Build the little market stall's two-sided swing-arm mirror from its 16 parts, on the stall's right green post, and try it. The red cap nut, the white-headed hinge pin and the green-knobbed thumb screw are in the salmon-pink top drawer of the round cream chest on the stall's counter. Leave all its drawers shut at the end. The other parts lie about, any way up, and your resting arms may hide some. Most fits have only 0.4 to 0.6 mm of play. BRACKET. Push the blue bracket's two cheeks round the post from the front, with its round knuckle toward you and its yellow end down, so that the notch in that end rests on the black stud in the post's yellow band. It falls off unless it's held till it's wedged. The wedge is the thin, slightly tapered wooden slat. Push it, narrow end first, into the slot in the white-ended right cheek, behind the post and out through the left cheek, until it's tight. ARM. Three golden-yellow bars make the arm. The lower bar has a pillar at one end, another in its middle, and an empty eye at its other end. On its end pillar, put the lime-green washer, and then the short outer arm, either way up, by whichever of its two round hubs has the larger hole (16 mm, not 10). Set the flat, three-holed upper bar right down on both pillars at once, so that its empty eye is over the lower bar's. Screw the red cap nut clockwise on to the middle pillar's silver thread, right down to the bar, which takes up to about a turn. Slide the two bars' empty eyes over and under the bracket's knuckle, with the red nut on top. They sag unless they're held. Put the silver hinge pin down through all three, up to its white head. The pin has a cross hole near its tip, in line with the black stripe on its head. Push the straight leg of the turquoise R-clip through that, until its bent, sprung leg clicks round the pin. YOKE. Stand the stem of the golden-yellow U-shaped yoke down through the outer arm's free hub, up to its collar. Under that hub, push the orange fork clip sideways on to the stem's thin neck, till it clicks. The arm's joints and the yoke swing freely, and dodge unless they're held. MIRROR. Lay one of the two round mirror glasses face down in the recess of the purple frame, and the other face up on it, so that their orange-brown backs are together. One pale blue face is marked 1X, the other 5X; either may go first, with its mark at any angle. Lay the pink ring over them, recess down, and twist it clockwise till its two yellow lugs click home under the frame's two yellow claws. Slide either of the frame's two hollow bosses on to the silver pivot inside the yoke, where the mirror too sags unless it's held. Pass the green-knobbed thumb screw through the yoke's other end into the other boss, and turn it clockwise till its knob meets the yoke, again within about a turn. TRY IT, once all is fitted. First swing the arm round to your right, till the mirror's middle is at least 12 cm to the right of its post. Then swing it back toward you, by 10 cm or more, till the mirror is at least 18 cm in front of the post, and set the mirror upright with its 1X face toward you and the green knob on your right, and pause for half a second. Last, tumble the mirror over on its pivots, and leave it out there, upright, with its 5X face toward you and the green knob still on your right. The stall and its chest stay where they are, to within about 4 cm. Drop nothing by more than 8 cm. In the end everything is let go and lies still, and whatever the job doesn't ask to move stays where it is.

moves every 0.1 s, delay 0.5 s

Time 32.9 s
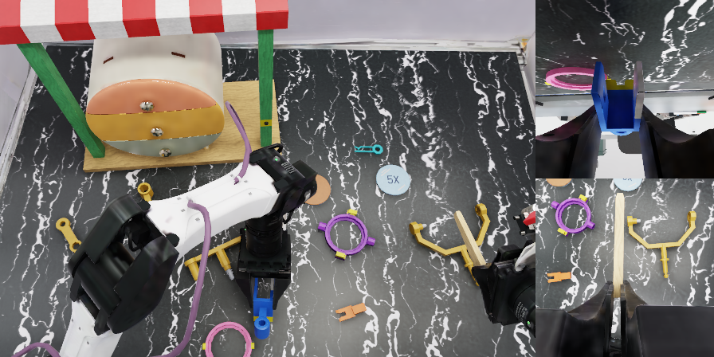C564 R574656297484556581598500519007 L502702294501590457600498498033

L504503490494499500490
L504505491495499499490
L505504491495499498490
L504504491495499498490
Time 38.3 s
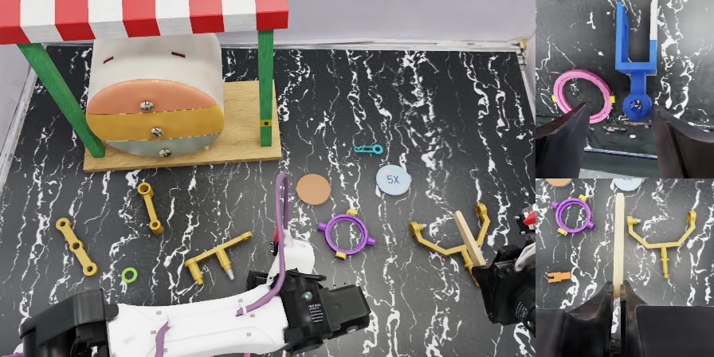C564 R574656297484556581598500519007 L503699284488589543598517493056

L510476519511496489500
L507478516509496491500
L506478515508496492500
L505480513507497493500
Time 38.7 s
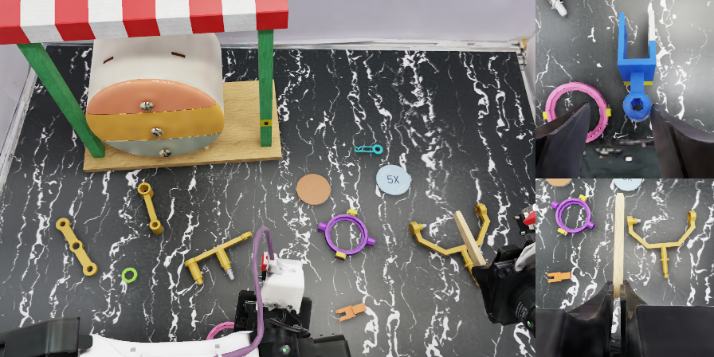C564 R574656297484556581598500519007 L503698284497577563600508495056

L504486510505497495500
L503491507503498497500
L503496503
L504498501
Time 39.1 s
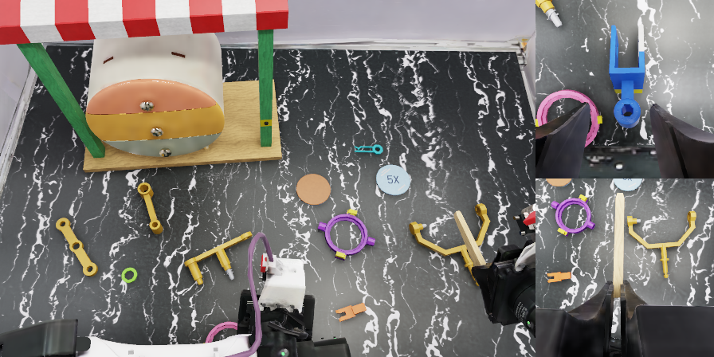C564 R574656297484556581598500519007 L505696286500574567600503497056

L504498500
L504498500
L502500499
hold
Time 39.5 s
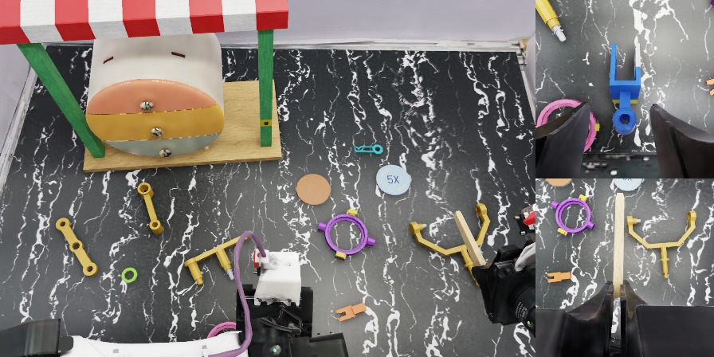C564 R574656297484556581598500519007 L505693288501571570600499500056

L499503499
L499503499
L499503499
L499503499
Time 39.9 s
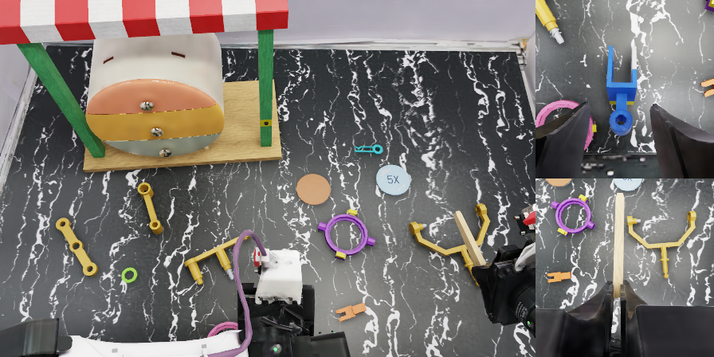C564 R574656297484556581598500519007 L506692289502571571600497500056

L499503499
L499502499
L499502499
L499502499
L499502499
L499502499
L499511505
L498518509499501502500
L498522511
L496523508499502503500
L498521504499503502500
L499519503499503502500
L499518503499502502500
L498516502
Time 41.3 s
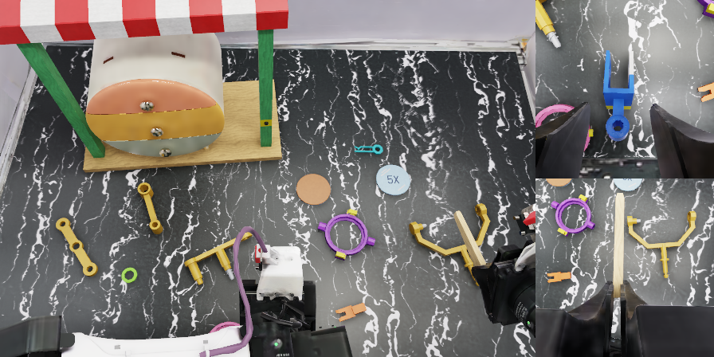C564 R574656297484556581598500519007 L506694291501571571600497501056

L497515501
L496514501
L496515501
L495516501
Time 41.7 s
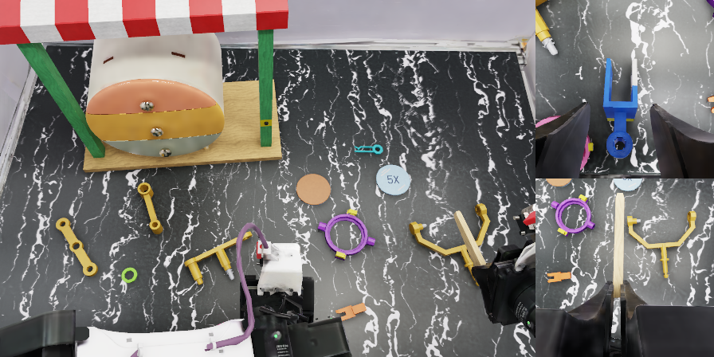C564 R574656297484556581598500519007 L506698293501571571600498500056

L496514500
L496511499
L496509498
L496508498
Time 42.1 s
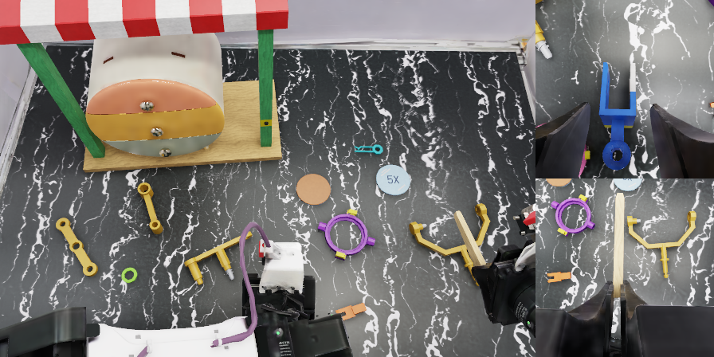C564 R574656297484556581598500519007 L507700294501571571600498500056

L495508498
L495508498
L495507498
L497504498
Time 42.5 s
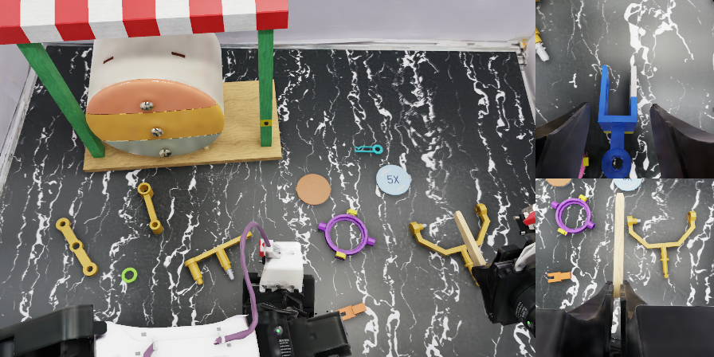C564 R574656297484556581598500519007 L507702295501571571600498500056

hold
hold
hold
L500500500500501500460
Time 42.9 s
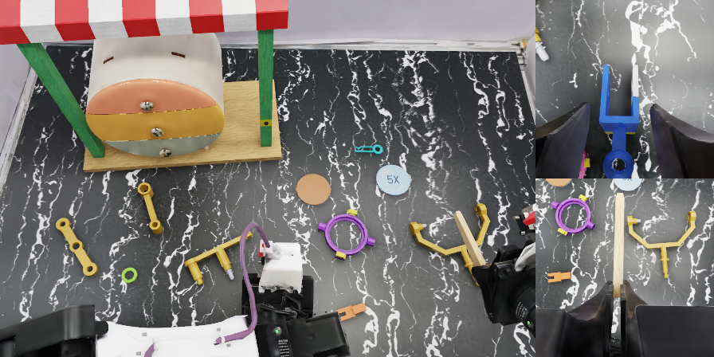C564 R574656297484556581598500519007 L506703295501571570600499499056

L500500500500501500460
L500500500500500500460
L499499500500500500468
L499499500500500500468
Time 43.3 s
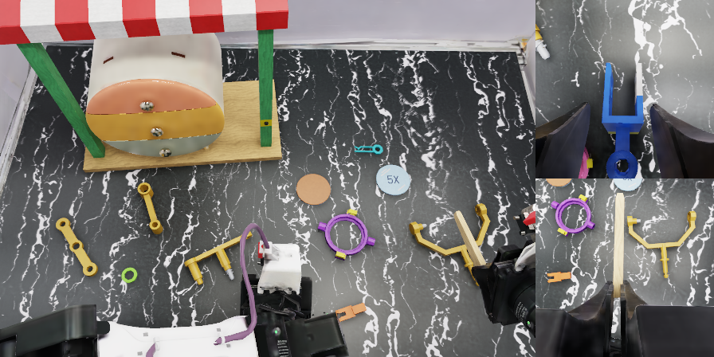C564 R574656297484556581598500519007 L506704294501571570600500499056

L499499500500500500468
hold
hold
hold
